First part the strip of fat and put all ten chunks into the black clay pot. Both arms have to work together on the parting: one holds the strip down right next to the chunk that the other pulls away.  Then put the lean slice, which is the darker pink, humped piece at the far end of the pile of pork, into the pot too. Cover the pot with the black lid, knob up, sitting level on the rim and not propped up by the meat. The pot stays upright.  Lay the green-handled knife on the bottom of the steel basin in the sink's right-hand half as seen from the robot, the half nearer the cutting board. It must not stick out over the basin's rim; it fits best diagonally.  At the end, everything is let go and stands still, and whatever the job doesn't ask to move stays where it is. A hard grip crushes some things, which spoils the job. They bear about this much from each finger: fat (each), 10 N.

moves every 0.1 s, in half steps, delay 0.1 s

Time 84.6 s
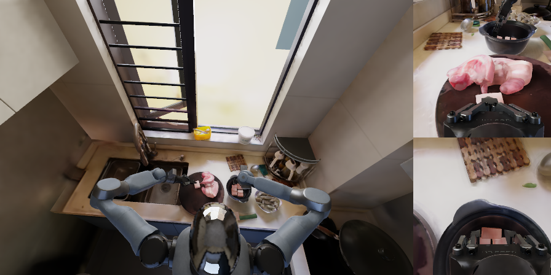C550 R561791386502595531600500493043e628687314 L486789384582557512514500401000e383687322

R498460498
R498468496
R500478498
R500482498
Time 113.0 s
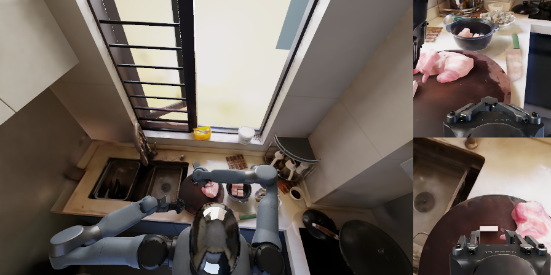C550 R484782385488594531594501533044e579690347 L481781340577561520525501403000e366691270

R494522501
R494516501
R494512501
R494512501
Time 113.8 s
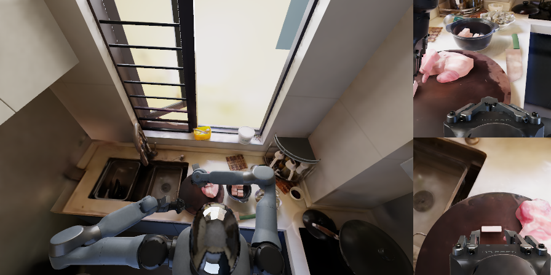C550 R482787385488594531594501533044e577693348 L481781340577561520525501403000e366691270

R496502502
hold
hold
hold
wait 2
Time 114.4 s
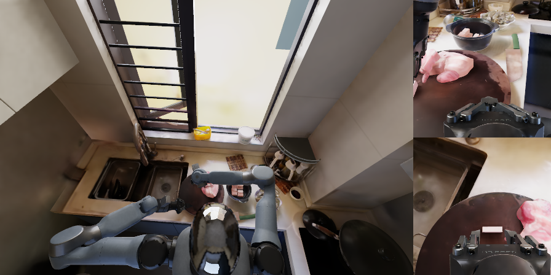C550 R482788386488594531594501533044e577694348 L481781340577561520525501403000e366691270

hold
R498520504
R499538508
R502532504500500498495
R502510502500500498495
R498498500500500500494
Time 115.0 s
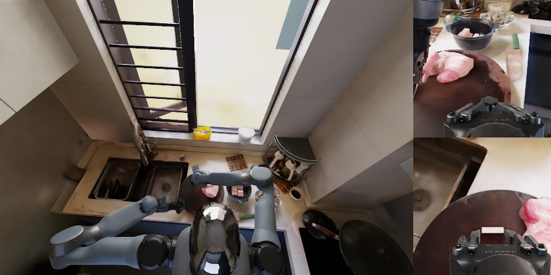C550 R482793386489594531594500533042e576696348 L481781340577561520525501403000e366691270

R500498502500500500494
R500498502500500500494
R500498502500500500494
R500498500500500500494
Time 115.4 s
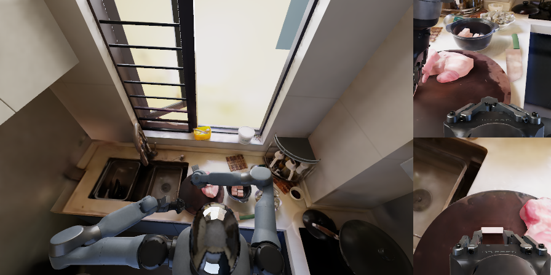C550 R482793386489594531594500533034e575696348 L481781340577561520525501403000e366691270

R500498500500500500495
hold
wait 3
R501480492
R502460482
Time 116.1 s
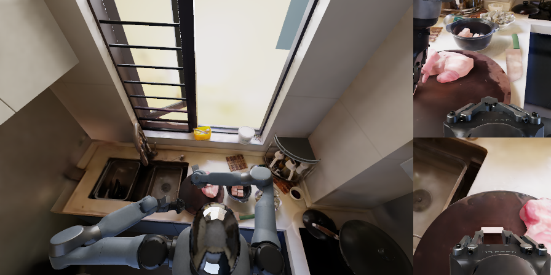C550 R482792386489594531594500533031e576695348 L481781340577561520525501403000e366691270

R500446484
R501446490
R502466498
R500488500
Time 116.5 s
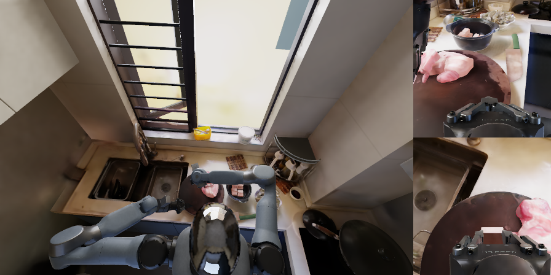C550 R482783384489594531594500533031e577691348 L481781340577561520525501403000e366691270

R504502498
R504502498
R502502500
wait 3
R518480498500504500500
R534458494498510500500
R550458496500512502500
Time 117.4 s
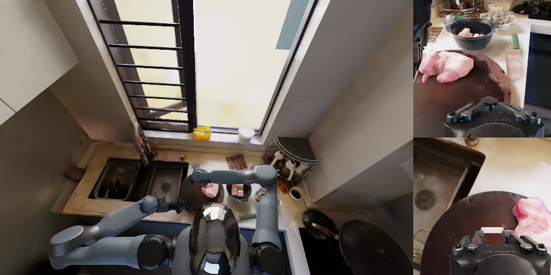C550 R485780383490595531595500531031e580689347 L481781340577561520525501403000e366691270

R558476497500510502500
R570494494500510500500
R570496494500510500500
R571498491500510500500
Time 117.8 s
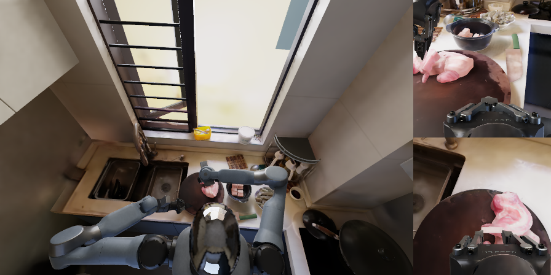C550 R497776382492595531597501523031e591686343 L481781340577561520525501403000e366691270

R572498493500510500500
R570498494500508500500
R570498496500510500500
R570498496500510500500
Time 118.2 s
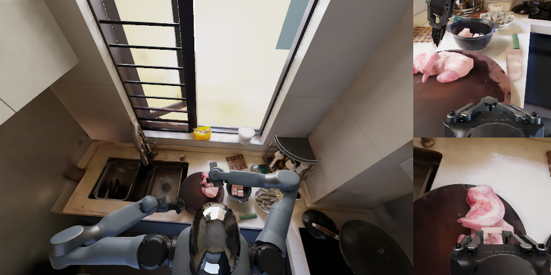C550 R512776381494595531599501516031e602685337 L481781340577561520525501403000e366691270

R570498494500510500500
R572498493500510500500
R570498494500510500500
R570498496500508500500
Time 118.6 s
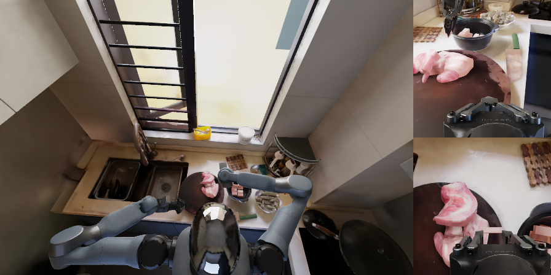C550 R527776380497595531600501509031e613685330 L481781340577561520525501403000e366691270

R570498496500508500500
R572498495500510500500
R570498494500510500500
R570500496500510500500
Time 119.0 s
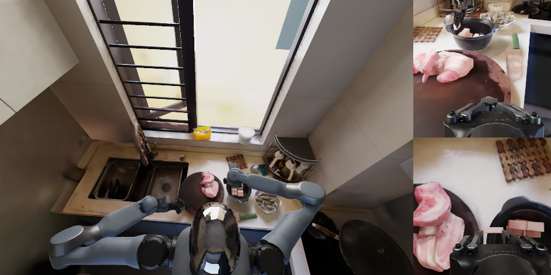C550 R541776379499595531600501502031e623684320 L481781340577561520525501403000e366691270

R570502496500510500500
R566516498500510500500e529494458
R560528499500510500500e524500465
R543548503500506500500
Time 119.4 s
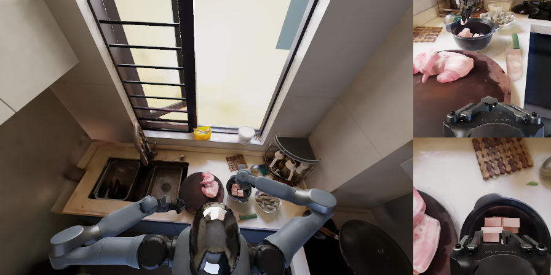C550 R555778378501595530600501495031e630684312 L481781340577561520525501403000e366691270

R527562507
R513570505
R507566507
R500540504500500500513
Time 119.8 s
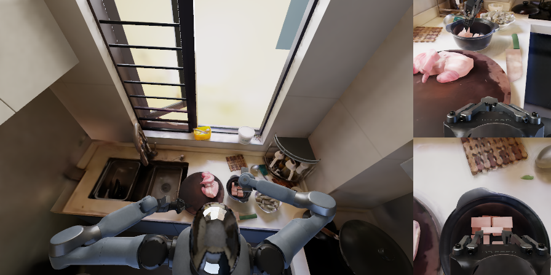C550 R560790380501595530600501493031e631688310 L481781340577561520525501403000e366691270

R500518502500500500513
R496470500500500500510
R496438497
R494416499502500502540
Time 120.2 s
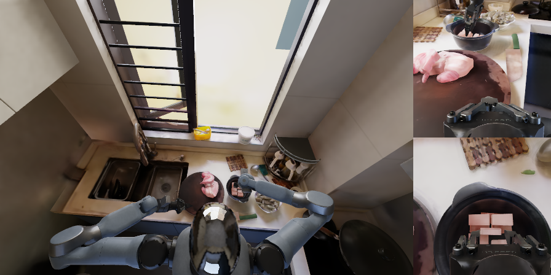C550 R561790379502596529600500492043e630688311 L481781340577561520525501403000e366691270

R495418495502500500540
R496450498502498500540
R494480503504498502525
R500500500502500500513
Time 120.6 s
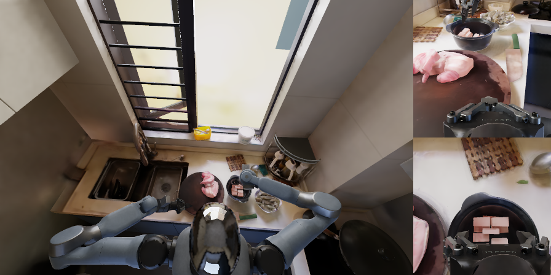C550 R560778378502595530600500493088e632684308 L481781340577561520525501403000e366691270

R500500500500500500505
hold
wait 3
R473498511500494500500
R450498520502486500500
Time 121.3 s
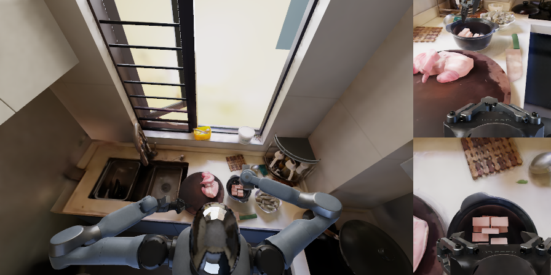C550 R560778378502595530600500493097e631684309 L481781340577561520525501403000e366691270

R435498526502482502500
R437498528502484500500
R433498528502484500500
R431498528502482500500
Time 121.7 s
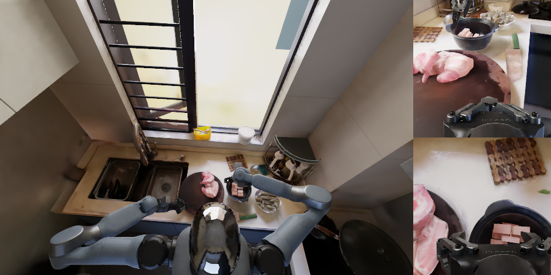C550 R547778383498595531600501505097e625683317 L481781340577561520525501403000e366691270

R433498526502482500500
R433498526502482500500
R432498524500482500500e455484542
R432500522500482502500e450480540
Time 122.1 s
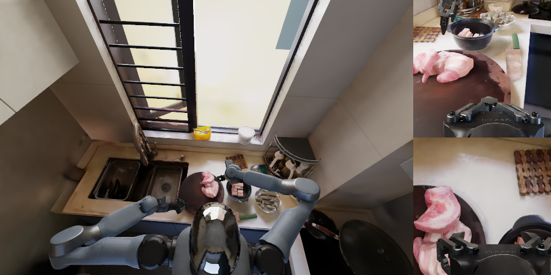C550 R533778387494595531598501518097e617683327 L481781340577561520525501403000e366691270

R434498522502484500500
R438500521502484498500
R459500513502490500500
R467498512502492502500
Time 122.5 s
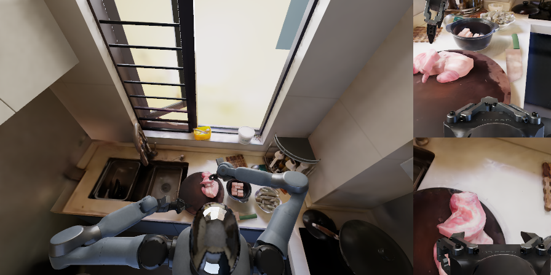C550 R520778391490595530596501530097e607681334 L481781340577561520525501403000e366691270

R461500511502490500500e466478518
R457500511502488500500e460470521
R477498511502494500500
R485500510500496500500
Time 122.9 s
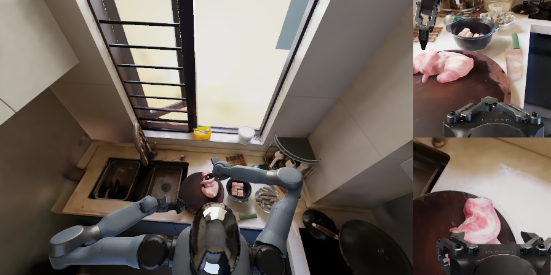C550 R512778392487594530593501536097e601678337 L481781340577561520525501403000e366691270

R481500506500494500500
R480498504e475476509
R484498504502496500500e477470507
R491498507
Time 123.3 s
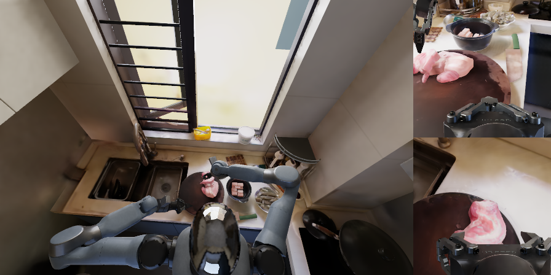C550 R508778393486594530592501539097e598676339 L481781340577561520525501403000e366691270

R493500505
R490500503500498500500
R490500503e482478504
R491498505500496500500e480474504
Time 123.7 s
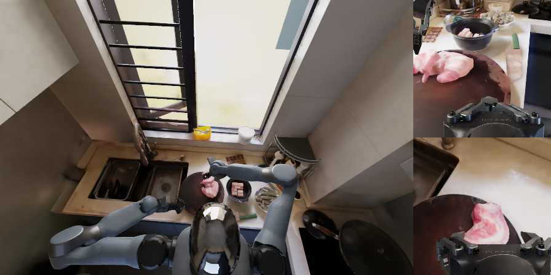C550 R507778393486594530591501541097e595674340 L481781340577561520525501403000e366691270

R495496507
hold
hold
hold
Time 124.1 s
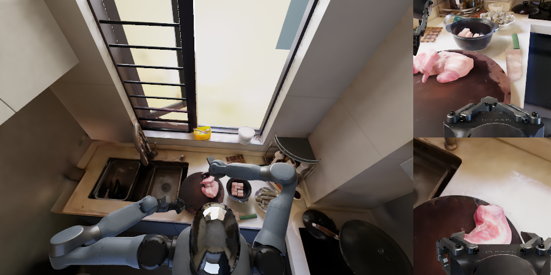C550 R505778394485594530591501542097e593671341 L481781340577561520525501403000e366691270

hold
R499522506500506500500
R497542512500510500500
R496556515500506498500
R496552517
R494548517
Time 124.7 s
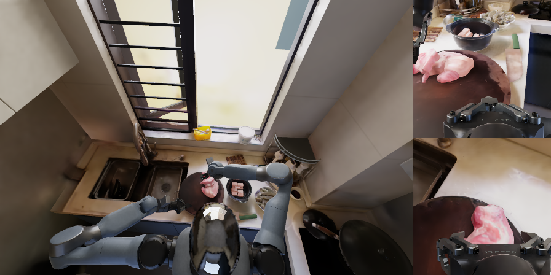C550 R504786396487594531592500539097e590675343 L481781340577561520525501403000e366691270

R496548517
R497530510500502502493
R500510504500502502493
R500500502500502500486e496492500
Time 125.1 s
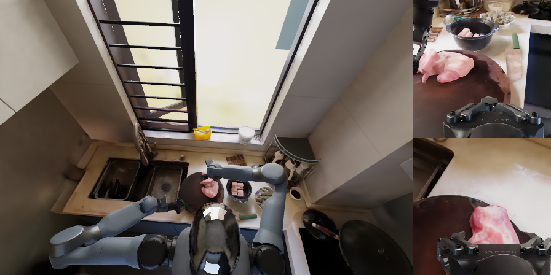C550 R504793398487594531592500539094e587680344 L481781340577561520525501403000e366691270

R500498502500502500486e496492500
R500498502500500500486
R500500500500500500486
R500500500500500500486
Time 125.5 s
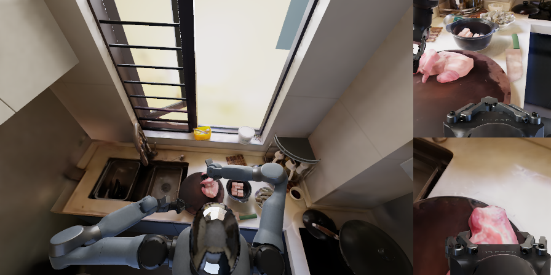C550 R504793398487594531592500538078e587679344 L481781340577561520525501403000e366691270

R500500502500500500486
R500500500500500500486
R500500500500500500486
R500500500500500500493
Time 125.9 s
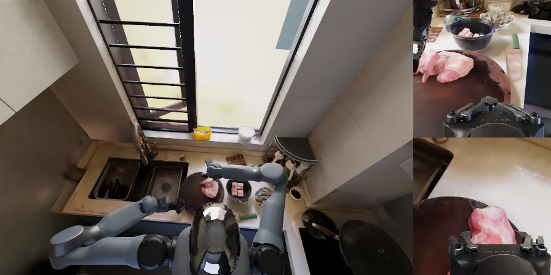C550 R503793399487594531592500538074e587679344 L481781340577561520525501403000e366691270

R502500500500500500493
R502480500500500500493
R500458498
R500428502
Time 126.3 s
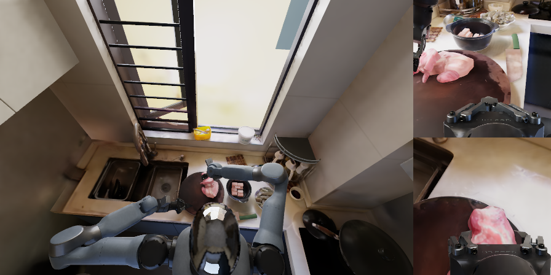C550 R504791398487594530593500538073e587678344 L481781340577561520525501403000e366691270

R497410504
R497416506
R496432502
R498464500
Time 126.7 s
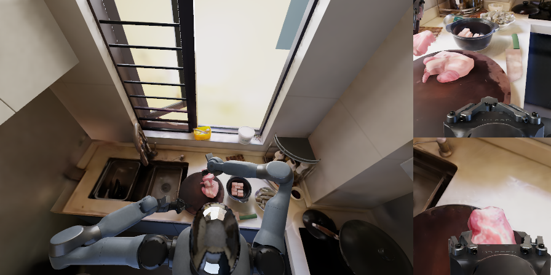C550 R504776398487594530593500538072e589670342 L481781340577561520525501403000e366691270

R496484502
hold
hold
R523498491502504502490
R546498480506508501490
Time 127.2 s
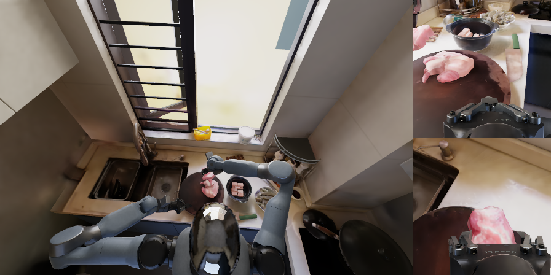C550 R504773398487594531593501538071e591668341 L481781340577561520525501403000e366691270

R563500474508512501490
R561500471508510501490
R565500470508510501490
R565500470508512501490
